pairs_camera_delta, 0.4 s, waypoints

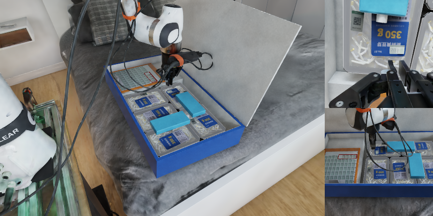R 33 -121 1006, -1 75 66, -85 34 -40, 14. Camera 682, -11 -75 -65

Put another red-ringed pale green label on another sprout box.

position x=-106 y=-89 z=+91 rotation rx=-1.0 ry=+2.3 rz=+2.9 grip=+23
